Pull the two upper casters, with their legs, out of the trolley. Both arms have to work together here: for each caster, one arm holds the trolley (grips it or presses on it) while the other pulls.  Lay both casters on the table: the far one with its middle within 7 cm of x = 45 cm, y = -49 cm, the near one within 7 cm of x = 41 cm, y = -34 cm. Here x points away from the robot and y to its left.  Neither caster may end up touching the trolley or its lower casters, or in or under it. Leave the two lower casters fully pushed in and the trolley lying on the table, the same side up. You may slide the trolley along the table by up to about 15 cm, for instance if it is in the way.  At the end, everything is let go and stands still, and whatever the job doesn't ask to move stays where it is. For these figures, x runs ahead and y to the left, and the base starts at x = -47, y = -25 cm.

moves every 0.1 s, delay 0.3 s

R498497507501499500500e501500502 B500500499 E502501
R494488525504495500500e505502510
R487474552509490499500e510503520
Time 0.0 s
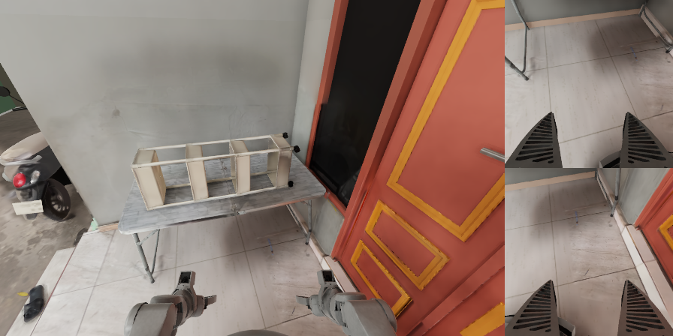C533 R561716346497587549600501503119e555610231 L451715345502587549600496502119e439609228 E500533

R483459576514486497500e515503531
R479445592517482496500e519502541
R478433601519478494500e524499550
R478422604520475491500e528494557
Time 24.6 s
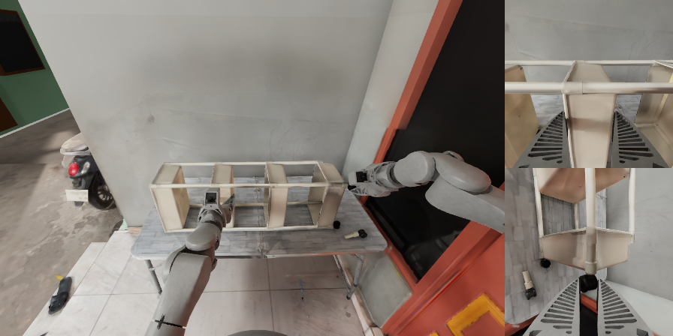C532 R597618407499571570499430571029e623572266 L471633407499534594600500501082e445608246 E500533

R518501500
R515501500
R507499494
R505497489
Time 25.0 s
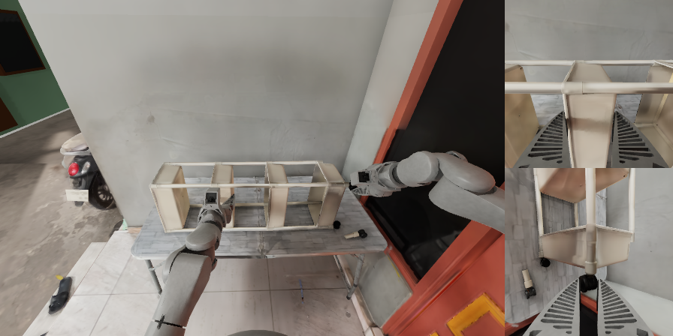C532 R601618407499571571499429571029e623572265 L471633407500534594600500501082e445608246 E500533

R503499487e501503488
R502501487e499506489
R500504488
R499503492
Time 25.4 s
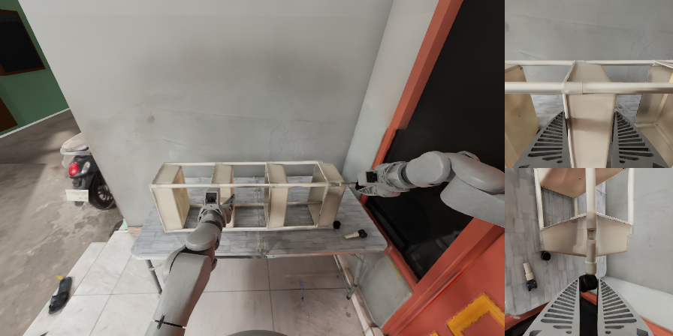C532 R604616405499570571500429570029e624571262 L471633407500534594600500501082e445608246 E500533

R499497493
R500490492
R501490489e499504493
R500492488e497506493
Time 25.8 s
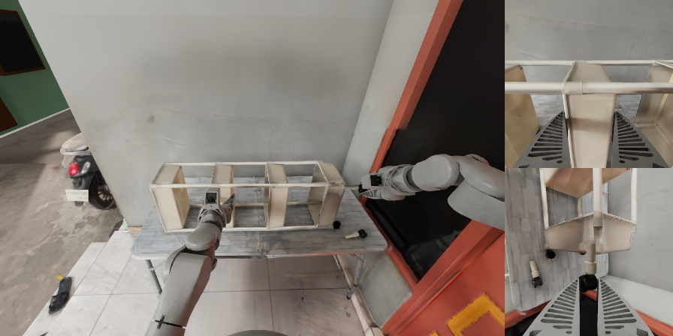C532 R605616402499571571499429571029e625571259 L471633407500534594600500501082e445608246 E500533

R498493489
R499492491
R500496494
R500500497
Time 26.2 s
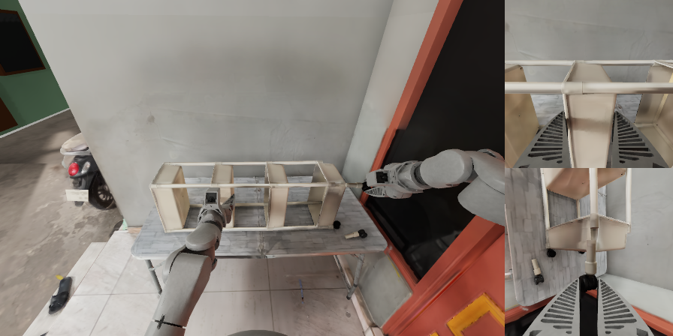C532 R605611398499571571500429571029e625571257 L471633407500534594600500501082e445608246 E500533

hold
hold
hold
R500503499499500501490e499501501
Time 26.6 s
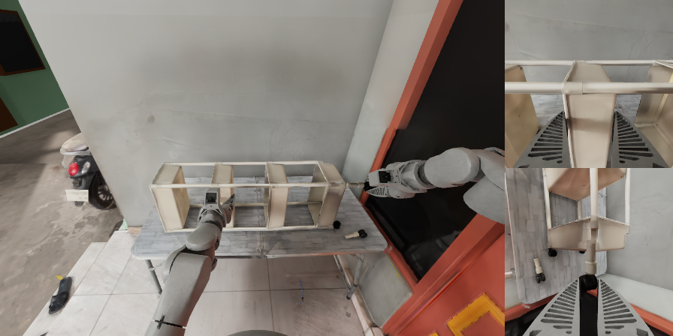C532 R605611397499571571499429571029e625572256 L471633407500534594600500501082e445608246 E500533

R500515499497501502490e496505504
R500530500495503503490e493511508
R497542502493504504490e489516512
R494548503492505504490e485518516
R488553504491504504490e482519520
R479555504491502504490e480519523
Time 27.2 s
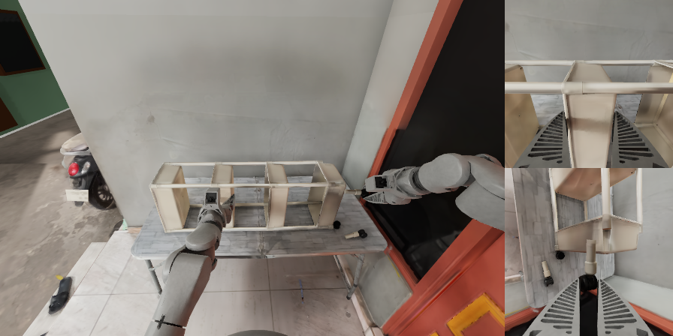C532 R604623395498576565504436576029e622575258 L471633407500534594600500501082e445608246 E500533

R472554505491501502490e478517526
R467551504490500501490e477514529
R466543506491498499490e477510531
R467534507493497497490e478507530
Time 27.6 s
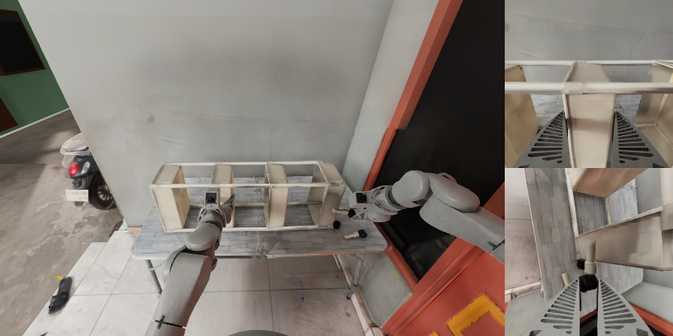C532 R596649393496585552508449585029e615582266 L471633407500534594600500501082e445608246 E500533

R471526507494497497490e480504527
R477518507496497497490e483502523
R484512507497497496490e487500518
R490506505498498497490e492500512
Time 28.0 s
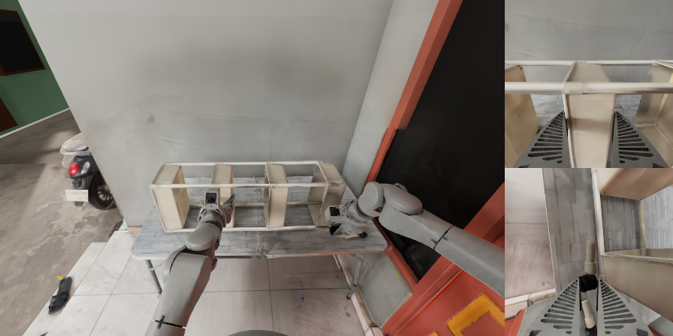C532 R582667392497592540503461592029e607585275 L471633407500534594600500501082e445608246 E500533

R497499506e496499506
R500498504
hold
hold
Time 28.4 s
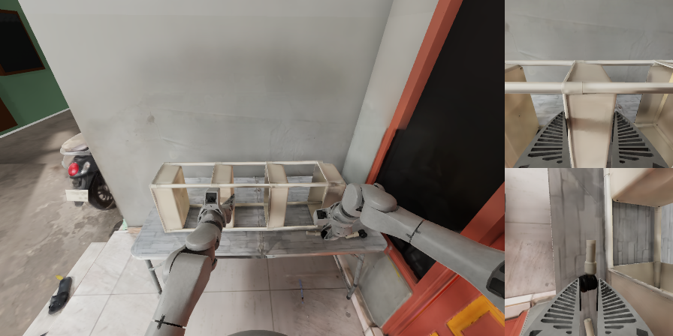C532 R577671394499593537499463593029e603586280 L471633407500534594600500501082e445608246 E500533

hold
hold
hold
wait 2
R501506499 L500500500500500500538
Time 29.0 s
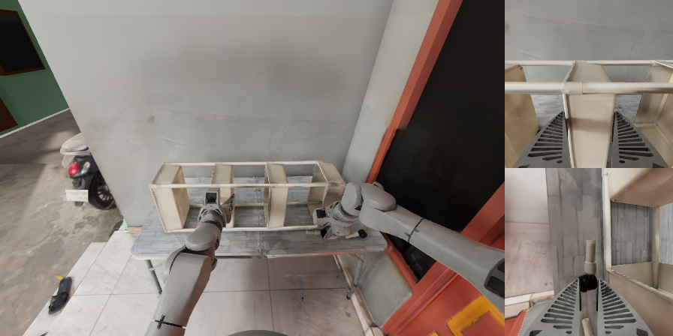C532 R577671394499593537499463593029e603586281 L471633407500534594600500501082e445608246 E500533

R501512497 L500500500500500500538
R499511497 L500500500500500500534
R498508497 L500500499500500500509
R498505499
R499503499501500500518 L500499496
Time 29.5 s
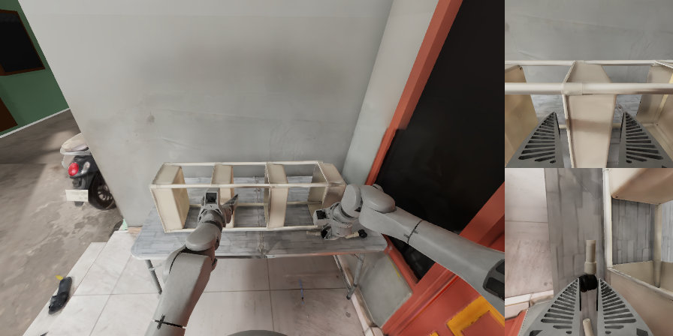C532 R578673394499593537499463593029e602586281 L471633407500534594600500501118e445608246 E500533

R499502499501500500518 L500498492
R499500498500500500517e506496500 L500498489
R500498499500500500505e507494501 L501498488
R501490500 L502498488
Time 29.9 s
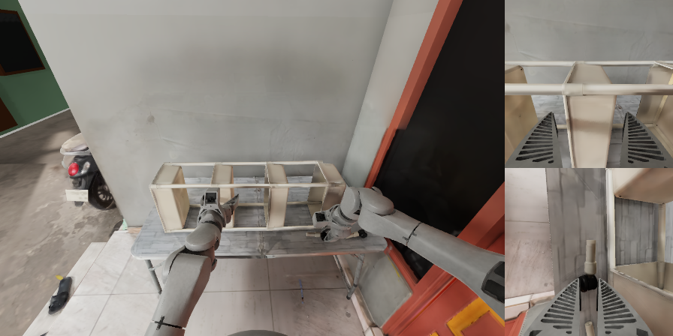C532 R578675393499593537499463593041e603586280 L470632406499534594600499501119e445608245 E500533

R500488498 L502498488
R499490496 L502498489
R499491496 L501499489
R499492495 L501499490
